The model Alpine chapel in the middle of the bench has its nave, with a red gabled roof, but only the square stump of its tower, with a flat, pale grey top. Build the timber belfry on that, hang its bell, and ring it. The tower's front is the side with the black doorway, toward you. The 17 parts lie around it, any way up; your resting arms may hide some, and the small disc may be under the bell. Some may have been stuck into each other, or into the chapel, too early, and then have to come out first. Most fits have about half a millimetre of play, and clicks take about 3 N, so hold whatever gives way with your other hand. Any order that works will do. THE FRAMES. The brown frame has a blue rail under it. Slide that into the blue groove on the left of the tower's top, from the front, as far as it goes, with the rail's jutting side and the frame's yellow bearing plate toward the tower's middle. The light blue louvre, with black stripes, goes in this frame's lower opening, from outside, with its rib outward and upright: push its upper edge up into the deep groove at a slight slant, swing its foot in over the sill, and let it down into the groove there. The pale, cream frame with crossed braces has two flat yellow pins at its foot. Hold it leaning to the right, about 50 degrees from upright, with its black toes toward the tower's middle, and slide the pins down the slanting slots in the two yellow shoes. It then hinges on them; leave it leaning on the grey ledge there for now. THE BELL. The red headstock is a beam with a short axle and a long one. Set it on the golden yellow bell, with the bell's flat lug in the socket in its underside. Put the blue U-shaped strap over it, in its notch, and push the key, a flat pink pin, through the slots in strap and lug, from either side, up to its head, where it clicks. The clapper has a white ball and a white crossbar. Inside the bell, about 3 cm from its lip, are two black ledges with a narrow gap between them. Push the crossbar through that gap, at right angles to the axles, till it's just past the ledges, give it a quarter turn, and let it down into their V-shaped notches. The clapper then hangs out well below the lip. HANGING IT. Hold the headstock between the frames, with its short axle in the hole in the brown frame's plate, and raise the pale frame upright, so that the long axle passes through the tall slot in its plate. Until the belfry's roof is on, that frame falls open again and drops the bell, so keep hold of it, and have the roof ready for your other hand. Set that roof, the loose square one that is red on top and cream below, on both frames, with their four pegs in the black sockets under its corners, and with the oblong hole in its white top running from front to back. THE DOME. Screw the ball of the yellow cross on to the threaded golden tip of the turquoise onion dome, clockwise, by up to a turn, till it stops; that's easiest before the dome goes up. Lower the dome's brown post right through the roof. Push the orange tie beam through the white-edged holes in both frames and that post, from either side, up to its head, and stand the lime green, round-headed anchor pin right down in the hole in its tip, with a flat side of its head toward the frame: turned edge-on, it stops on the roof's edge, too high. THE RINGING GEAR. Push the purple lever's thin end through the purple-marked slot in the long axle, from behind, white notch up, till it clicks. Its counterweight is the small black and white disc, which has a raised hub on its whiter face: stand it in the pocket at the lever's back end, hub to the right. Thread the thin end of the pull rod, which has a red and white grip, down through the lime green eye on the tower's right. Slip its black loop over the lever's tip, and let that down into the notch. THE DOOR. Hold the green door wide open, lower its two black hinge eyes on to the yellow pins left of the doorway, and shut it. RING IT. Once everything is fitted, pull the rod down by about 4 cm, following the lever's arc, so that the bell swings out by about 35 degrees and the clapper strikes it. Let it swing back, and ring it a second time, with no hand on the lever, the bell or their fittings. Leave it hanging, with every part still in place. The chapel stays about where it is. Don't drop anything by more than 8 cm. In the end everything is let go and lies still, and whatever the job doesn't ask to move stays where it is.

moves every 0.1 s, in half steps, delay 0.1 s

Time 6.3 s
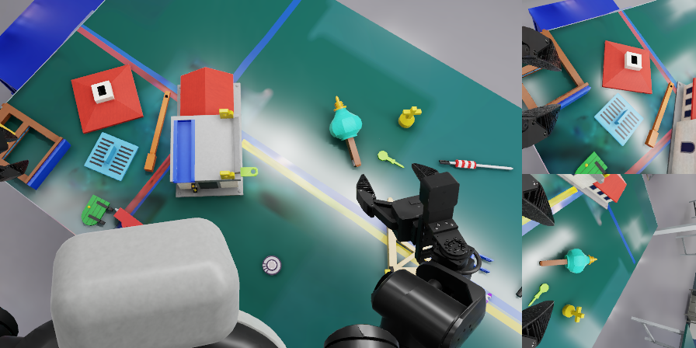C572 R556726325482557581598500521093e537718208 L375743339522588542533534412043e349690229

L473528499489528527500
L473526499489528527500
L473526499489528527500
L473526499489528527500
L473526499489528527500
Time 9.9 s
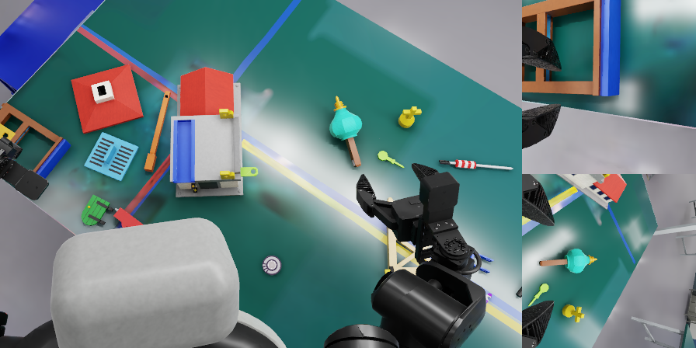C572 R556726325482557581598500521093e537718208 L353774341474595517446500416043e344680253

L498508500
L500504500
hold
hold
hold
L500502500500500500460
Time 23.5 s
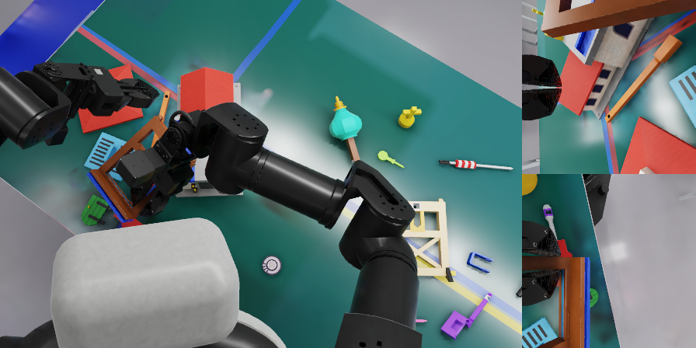C572 R435752310448578465437493578016e541695286 L445744372558576531444508582000e364686284

R515494501515482503490 L508558519499498494500
R519496502515480503490 L509580515496498493500
R512496500508488500490 L506554507
R513496502508488500490 L502556502
R516494501513482504490 L507564505497498496500
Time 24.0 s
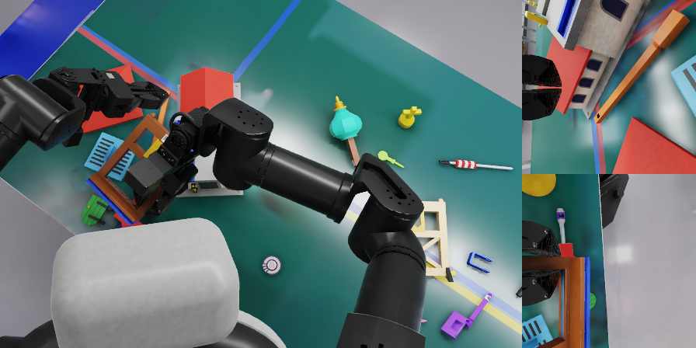C572 R438750309451580466426482565016e545692288 L447757377561572533443510582000e370691285

R518494500515478505490 L508582498495498495500
R523494502517476505490 L512580500497498495500
R525492501519472504490 L518574507
R527492503522470506490 L513546502
R527490503522470506490 L505518497
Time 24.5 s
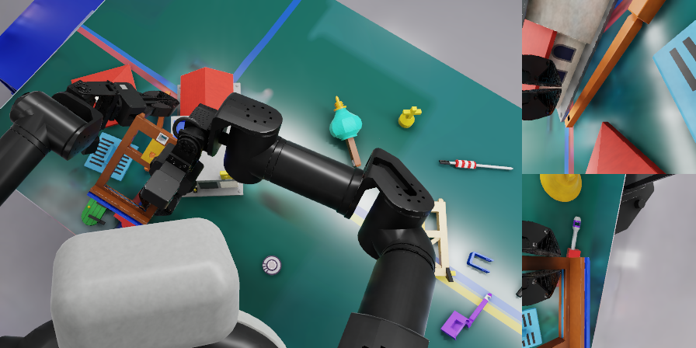C572 R443748309454583468415470543016e548689289 L451772377563571532443513581000e375695285

R527492505522470506490
R526492505524470505490 L496502501
R526492507522470506490 L496502501
R526490505522470506490
R526492509522470506490
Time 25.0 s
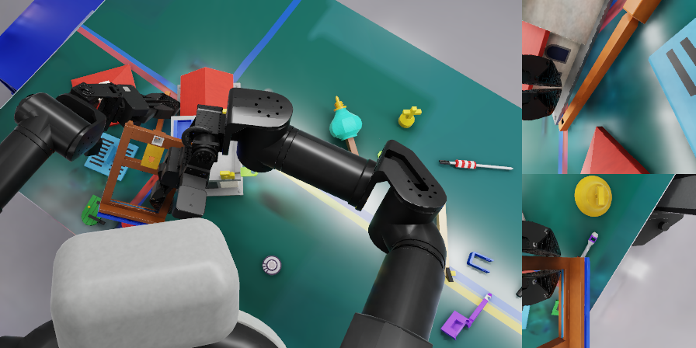C572 R449746309458586472409459510016e551685291 L451772377563571532443513581000e376696285

R528492509522470506490
R526492509522470506490
R526492509522470506490
R524492509522470508490
R525492511522472508490e506494501
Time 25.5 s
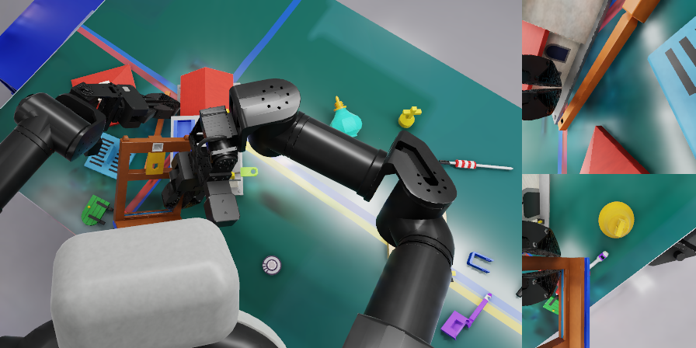C572 R456744310460589478414455475016e553681292 L450772377563571532443513581000e376696285

R525490511522472506490
R522490510520470508490
R524490509520470508490
R525490513520472506490
R523490512522470508490
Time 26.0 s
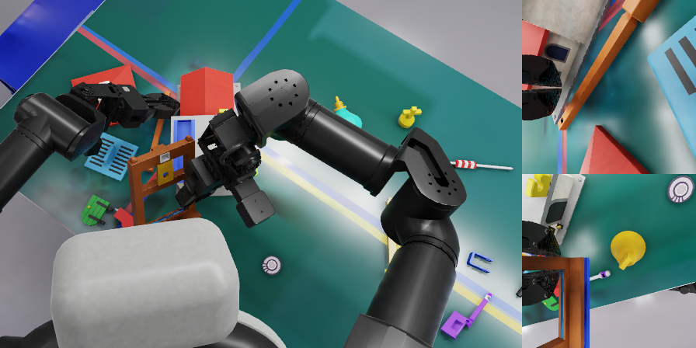C572 R463743312461591484428459445016e554680292 L450772377563571532443513581000e376696285

R520490510522470508490
R508494511520470508490
R494500509520470508490
R479502506520470510490e486512501
R471504500520468510490e487510498
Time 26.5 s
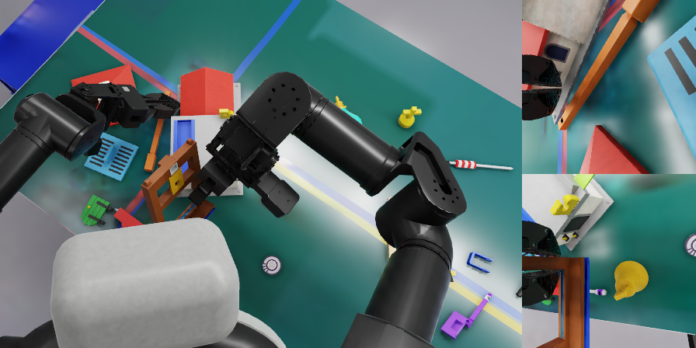C572 R464743315458590491449468420016e553682291 L450772377563571532443513581000e376696285

R474504501522466508490
R469504498520468508490
R469504496520468508490e515478505
R471506496522468508490e529452514
R485512499523466504490
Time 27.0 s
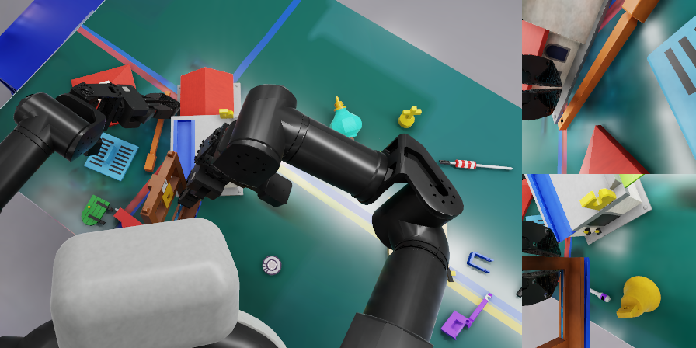C572 R457745316453588497476484404016e553682291 L450772377563571532443513581000e376696285

R485514499521466504490
R491508498513480502490
R498506502508488498490
R496502511506490501490e504474509
R495502513507490503490e506474507
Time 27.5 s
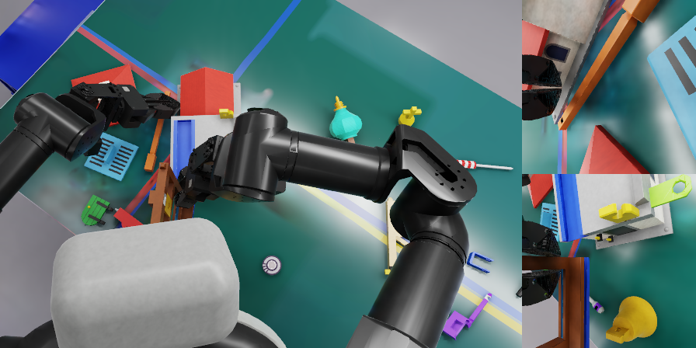C572 R454746317451587499494495400016e557675293 L450772377563571532443513581000e376696285

R501504514506492501490
R502506512504494499490
R498504511504494501490
R498502513504494501490
R500502508502494500490
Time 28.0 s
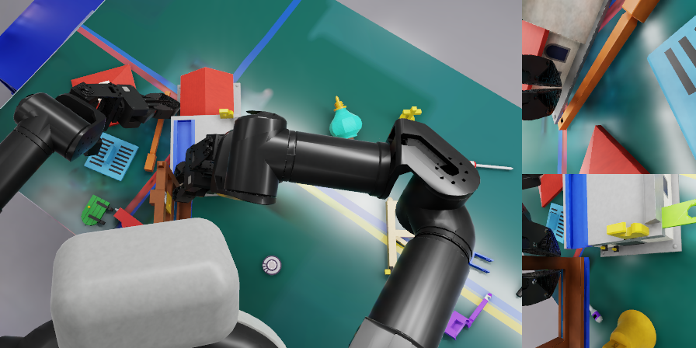C572 R453747320450587500501500400016e557671294 L450772377563571532443513581000e376696285

R501502506
hold
hold
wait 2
L500504500
L500508500
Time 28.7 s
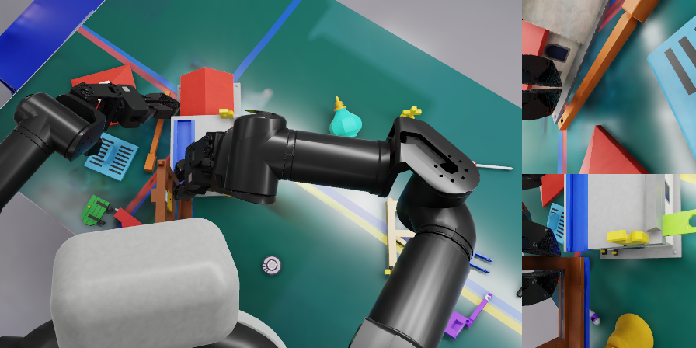C572 R453747321450587499502500400016e557670295 L450772377563571533443513581000e376696285

L500512500
L504514497
L505514497
L505514497
L504510497
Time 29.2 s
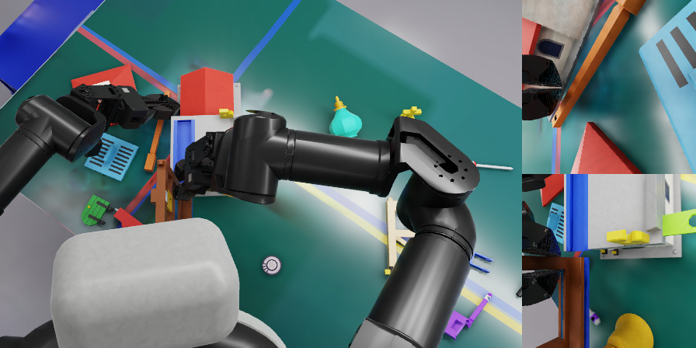C572 R453747321450587499502500400016e557670295 L450775378563570533443513581000e377696285

L503508495
L501508494
L501508494
L501508494
L501508494
L500500500
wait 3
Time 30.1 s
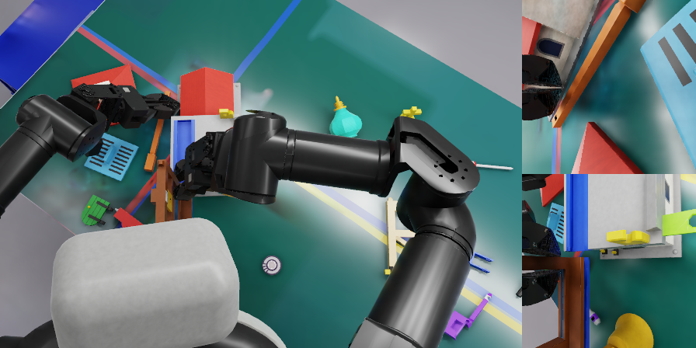C572 R453747321450587499502500400016e557670295 L450775378563571533443513581000e377696286

hold
L498504498
L497508496
L495510495
L494514493
L492516491496498503500
L492518489497498505500
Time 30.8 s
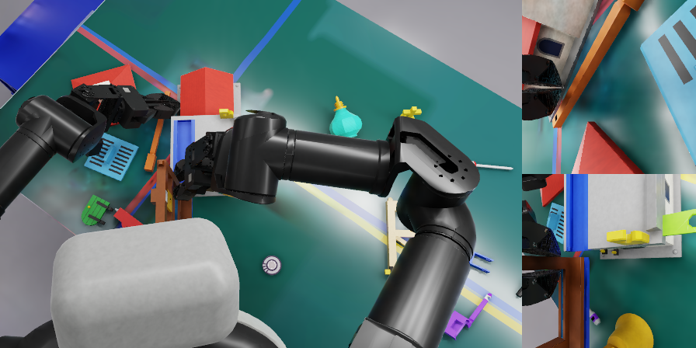C572 R453747321450587499502500400016e557670295 L450775378563570533443513581000e377697286

L489522488495498505500
L489524486495500505500
L487524486495500505500
L487524486
L489524486
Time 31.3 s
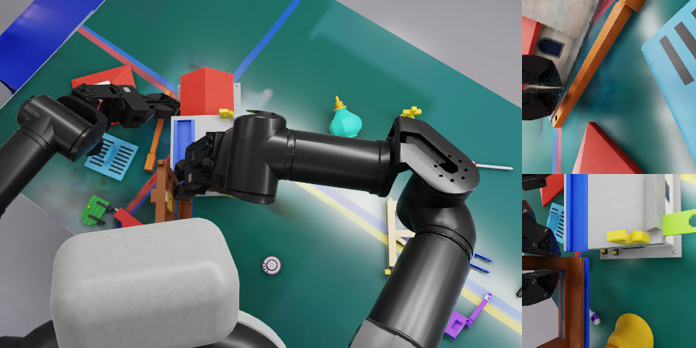C572 R453747321450587499502500400016e557670295 L450775378563571533443513581000e377696286

L489524486
L487524486
L487524486
L489524486
L489524486
L487526484495498505500
L484530483495498505500
L484532481495498505500
L483534479493498506500
L484534481493498506500
L484534481493500506500
L484534481493500506500
L484534481495498507500
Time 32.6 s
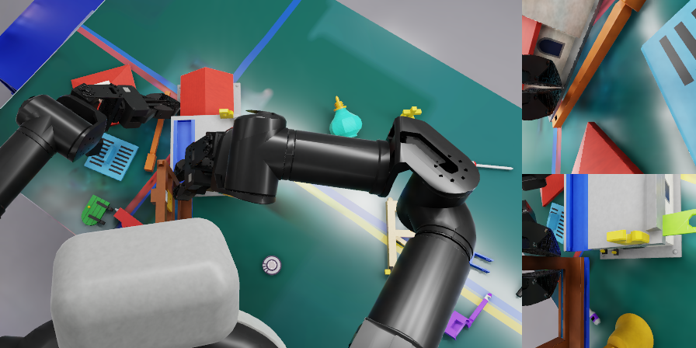C572 R453747321450587499502500400016e557670295 L450775378563570533443514581000e377696286

L484534481495498507500
L483534479493498507500
L483534479493500506500
L483534479493500506500
R502500500 L483534479493500506500
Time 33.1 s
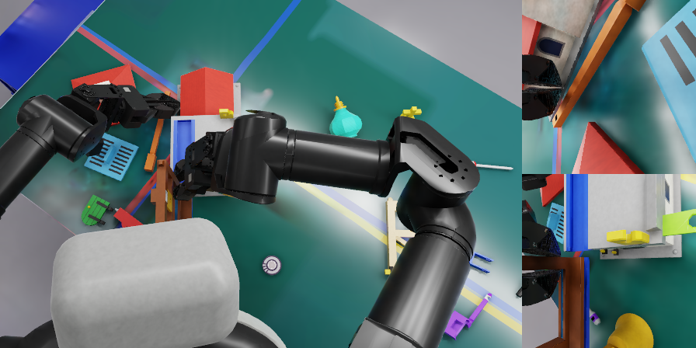C572 R453747321450587499502500400016e557670295 L450775378563570533443513581000e377696286

R504500499 L483534479493498507500
R504500499 L483534479493498507500
L483534479493500507500
R501498504 L483534479493500506500
R502498508 L483534479493500506500
